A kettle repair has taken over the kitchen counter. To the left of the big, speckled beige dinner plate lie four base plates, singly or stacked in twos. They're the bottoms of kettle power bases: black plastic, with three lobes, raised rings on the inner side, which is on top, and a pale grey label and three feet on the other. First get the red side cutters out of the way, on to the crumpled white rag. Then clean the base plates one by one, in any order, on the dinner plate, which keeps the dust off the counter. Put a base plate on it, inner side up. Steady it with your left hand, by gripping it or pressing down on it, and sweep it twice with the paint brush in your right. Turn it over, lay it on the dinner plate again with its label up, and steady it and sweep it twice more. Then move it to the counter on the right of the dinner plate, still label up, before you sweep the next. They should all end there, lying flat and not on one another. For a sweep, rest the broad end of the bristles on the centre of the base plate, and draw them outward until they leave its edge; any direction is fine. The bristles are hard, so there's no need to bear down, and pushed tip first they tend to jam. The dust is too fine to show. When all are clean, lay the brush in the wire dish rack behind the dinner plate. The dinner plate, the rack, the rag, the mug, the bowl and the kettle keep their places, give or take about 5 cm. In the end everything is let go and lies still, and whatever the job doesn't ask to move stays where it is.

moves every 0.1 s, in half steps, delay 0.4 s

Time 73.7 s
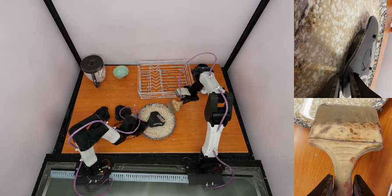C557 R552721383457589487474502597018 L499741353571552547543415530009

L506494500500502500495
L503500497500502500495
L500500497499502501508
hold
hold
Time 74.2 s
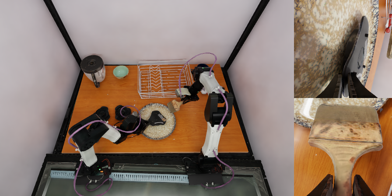C557 R552721383457589487474502597018 L501739355572549548541413528005

hold
hold
hold
hold
hold
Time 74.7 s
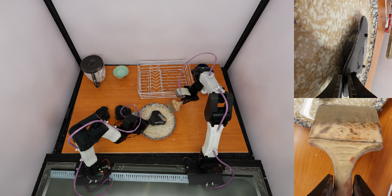C557 R552721383457589487474502597018 L501738355572550548541413529006

hold
hold
hold
hold
hold
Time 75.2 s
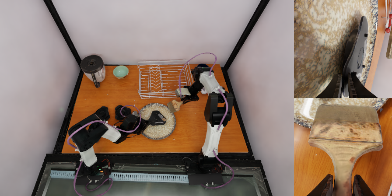C557 R552721382457589486474502597018 L501738355572550548541413528006

R473504491501490499490
R444510480501480499490
R429512473501474499490
R415510471504468499490
R416508472507466498490
R426508476508470497490
R432514479508472497490
R439522480508474497490
R464530488508482497490
R486538495506488497490
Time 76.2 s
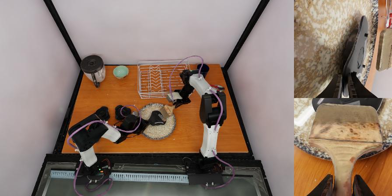C557 R536724376460589477457504590018 L501738355572550548541413528006

R501528504506494497490
R504516510508496497490
R506514511507496496490
R507514510507498496490
R526510519506504494490
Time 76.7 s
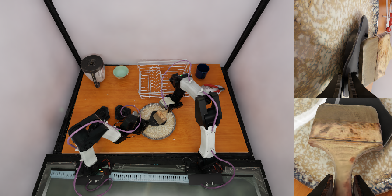C557 R527728371462589474448503585018 L501739355572551547542414529006

R542506529506510494490
R557508533505514491490 L500496503
R567512534504518493490 L500496503
R569512533504518493490 L500496503
R571512530504518490490
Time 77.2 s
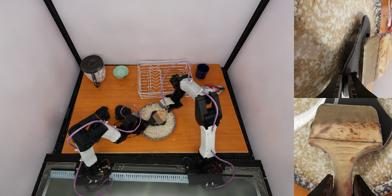C557 R528728372461588475448502586018 L501739355572551547542414529006

R576512531503518489490
R571508527503518489490
R546466522501512493490
R526428519501506496490 L501498501503500497508
R482436502500492497490
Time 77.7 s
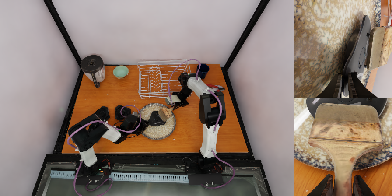C557 R540729377458589481459501591018 L501739355572551547542414529006

R449460484500482497490
R426496456494474497490
R433504457494476497490
R438514457494478497490
R443522464497480497490
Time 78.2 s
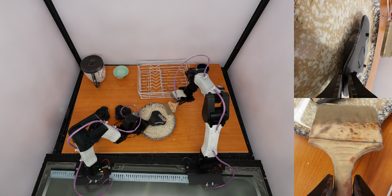C557 R544723382459590486463498593018 L501739355572550547541414528006

R451520473499484499490 L499504499
R467528482501488499490 L499504499
R484534493 L499504499
R499530499 L499504499
R501518504
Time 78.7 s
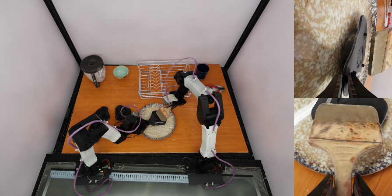C557 R530726374463590476449502586018 L501738355573549548540413528006

R506514506
R506512506503500494490
R523510514503506494490
R540506525503512494490
R556510529503516494490
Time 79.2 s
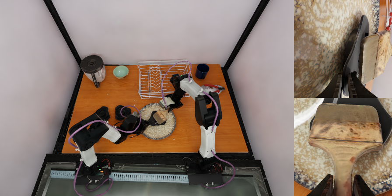C557 R527728372461589475447501585018 L501739355573550548541413528006

R566512533503520494490
R568512530501520493490
R573512528501520490490
R577510530503520489490
R573508525501520490490
R564484523500518494490
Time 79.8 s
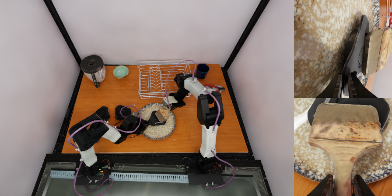C557 R533729375457587478454500589018 L501739355573550547541413528006

R557464522499518496490
R554444522499518499490
R556430523499518499490
R538446512497514500490
R521464498494508500490
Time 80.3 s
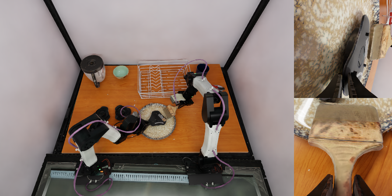C557 R547729380459590485466501594018 L501739355573550547541413528006

R504482490492502500490
R497484492493502499490
R497484497
R497486500
R497488500
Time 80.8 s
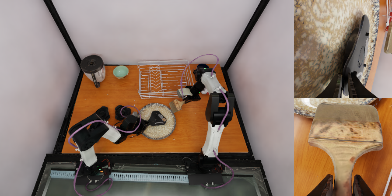C557 R555723384458590489474500596018 L501739355573550547541413528006

R497496497
R497500497
R497502497
hold
R499504501
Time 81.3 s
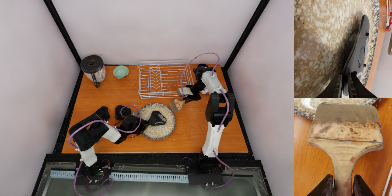C557 R555720384459590488475501597018 L501739355573550547541413528006

R501504501
R501504501
R501504501
R501504501
hold
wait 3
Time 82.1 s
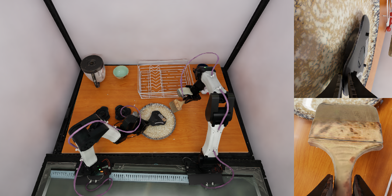C557 R555720383459590487475502597018 L501739355573550547541413528006

R511460491 L500498500500500500490
R522418480
R541400478507514496490 L504466504506500494500
R556398473511526491490 L509436508512500487500
R567418473515538487490 L512400511519500480500
R569430480518544484490 L512378511525500474497
R565450485518546481490 L524370509526500473500
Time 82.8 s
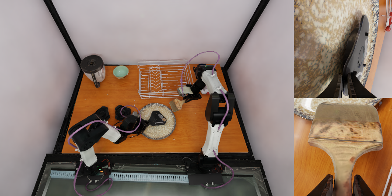C557 R556715384459590488475501597018 L501738355573550547541413528005

R562466496519548483490 L535370506525500471500
R565472504521550481490 L577406507517504480500
R569470509524550481490 L609442508508504489498
R570464511528552480490 L632474510501504496498
R570462511528552480490 L636506512494504503498
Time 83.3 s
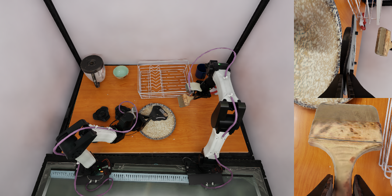C557 R568703380466594505498494600018 L504717356579532553528405516003

R571462513528552480490 L630522514492502506498
R572462514529552478490 L629520516492500506498
R574464516529552478490 L632516516492500506498
R575462514529552478490 L633516512492502506498
R577458516531552477490 L633520512492502506498
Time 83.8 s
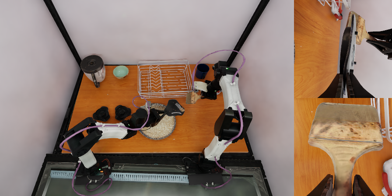C557 R579699380480596521524484596018 L530707357584525547524403509003

R578458517531554477490 L632526510490502507498
R561466514527540481490 L632530510489502509498
R543472513522528488490 L632534510490502510498
R524478509517516494490 L626552516488502516498
R514482505513510496490 L619572520488502521498
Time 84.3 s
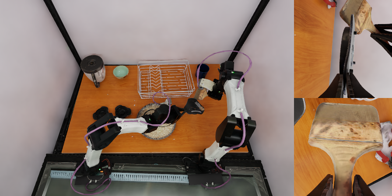C557 R590695380499594533547471584018 L558704359586526543524404510003

R514482505513508496490 L587592522485498527499
R514482505513506496490 L556608520484498531499
R511482505513504496490 L527608512485496530499
R510484507510504496490 L516594510486496526499
R504490507507502496490 L509572505490496519499
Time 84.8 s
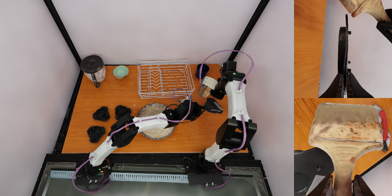C557 R593694381506593537553466577018 L585704362587530538528405512002

R503498506 L507556507493496513499
R500504503 L504544504497496509499
L504538504497496506499
L501536504
L504532504
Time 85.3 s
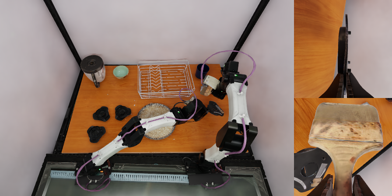C557 R595691382509590542554460574018 L589716363582544536540410519002

L504530504
L504530504
L504528504
L504518501
L506502500
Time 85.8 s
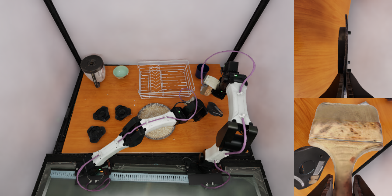C557 R596691382509590542554460574018 L588717363581546536542411520002

L506486500
L504480501503500494499
L504482501
L503486503
L500490503
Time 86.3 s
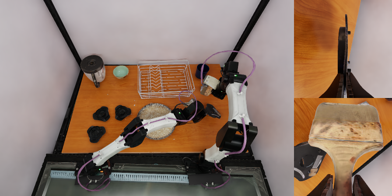C557 R595691382509590542554460574018 L588723363579549536544413521002

L500490503
L499492501
L499494501
L499494501
L497524500499500504508
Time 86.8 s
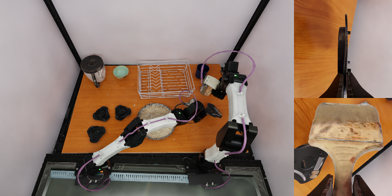C557 R595691382509590542554460574018 L589721364580547537542412520002

L499552499496502507500
L497568497496502510500
L496586499493502513500
L494594494493502516500
L491594495492502517500
L493584493492502517514
L491576495492502517509
L490572493492502517509
L484576490492502520500
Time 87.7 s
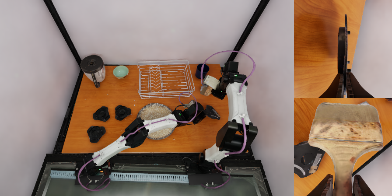C557 R595691382509590542554460574018 L589730363578551536545414522002

L483578489491502521505
L483576489492502520500
L483566492492502517500
L483558492493502516500
L474544489493500516500
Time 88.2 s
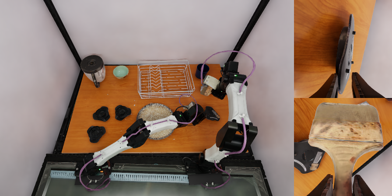C557 R595691382509590542554460574018 L589735363577553535548415523015

L467534482493502516500
L459524480493502516500
L454494481495500511500
L471464486
L481466490
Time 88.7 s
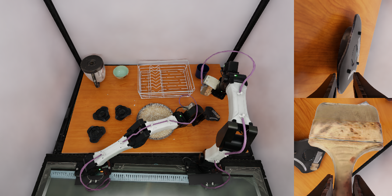C557 R595691382509590542554460574018 L588739363575556535550417524017

L490474496
L487492496
L486498495
L486498495
L489494495
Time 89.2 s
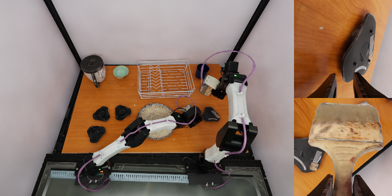C557 R595691382509590542554460574018 L584738361574559534553419525017

L494488497
L497490497
L497498497
L497508497
L496514499
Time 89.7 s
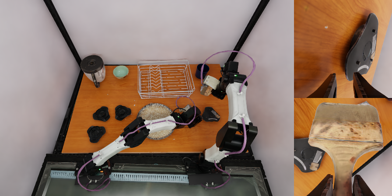C557 R595691382509590542554460574018 L583738361573560533554420526017

L496514499
L497512497
L499510499
L499510499
L500508500
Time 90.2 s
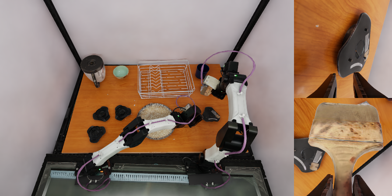C557 R595691382509590542554460574018 L583736361573559533554420526017

L500508500
L500508500
L497460500
L494414497
L476374499501506504500
L463328504507512501500
L429320510511524505500
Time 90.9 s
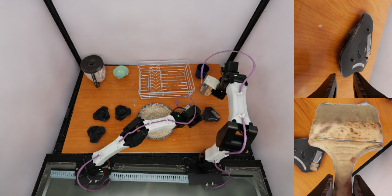C557 R595691382509590542554460574018 L582737360572560533554420526017

L400340515516532512500
L366398524516538524506
L348458523515542536506
L345504514514548544511
L349522504511552546508
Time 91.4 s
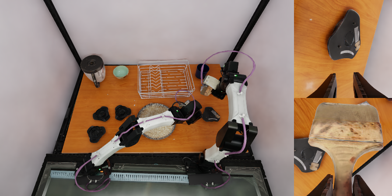C557 R595691382509590542554460574018 L574715359571564529560423520017

L350520497512556545513
L350508497514556541508
L347500497513556538512
L346496499513556538508
L346498499512556539506
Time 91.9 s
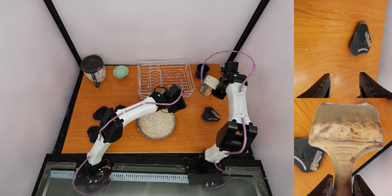C557 R595691382509590542554460574018 L544710365560577521579438501033

L346504499511556541500
L343510496509556542500
L341512495509556542500
L339510497509556542500
L339510500511556544500
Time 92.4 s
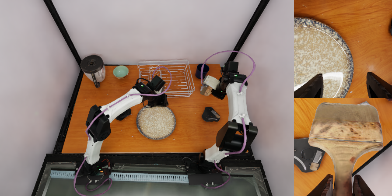C557 R595691382509590542554460574018 L515708369546588514587459473046

L340520504512554542500
L342534503511554544500
L352558501509550542500
L361574505509548539500
L387582508509544531500
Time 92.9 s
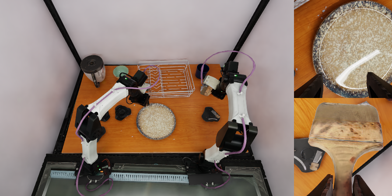C557 R595691382509590542554460574018 L486709372528595510583481448046

L407578519512538525500
L437556525514532517500
L455538526514526511500
L478516523513518507500
L488504519509512503500
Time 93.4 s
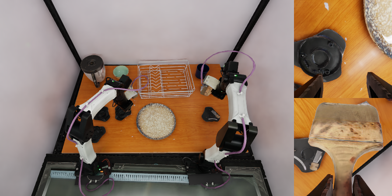C557 R595691382509590542554460574018 L460723370508599507571499429046

L493500513507506501500
L493500507
L493500504
L494500503
L494502503
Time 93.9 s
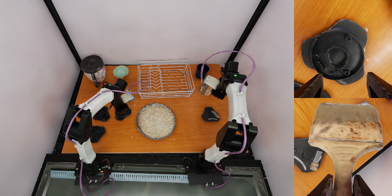C557 R595691382509590542554460574018 L455728373505599511563506422046

L496502501
hold
hold
hold
hold
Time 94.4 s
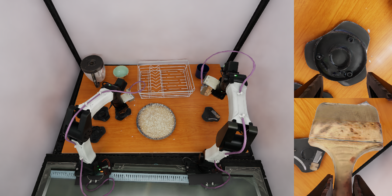C557 R595691382509590542554460574018 L454728374505599513562507422046

L507524490492500503500
L514544483485500505500
L517558477480498506500
L516568474478498509500
L514568477478498509500
L511558483482498507500
L507550487483498506500
L507538490487496504500
L505536491489498503500
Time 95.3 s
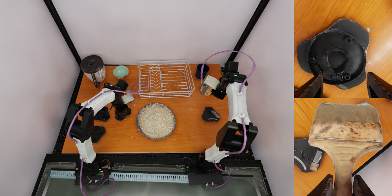C557 R595691382509590542554460574018 L455733372502600506562504422046

L507534493490498504500
L507536493489498506500
L507540493487498504500
L507538493487498504500
L508528494492498503500
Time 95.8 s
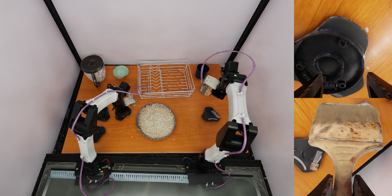C557 R595691382509590542554460574018 L455738371500600502562501422046

L508520497494498503500
L510516498494498503500
L510516498494498503500
L510516498494498503500
L510516498494498503500
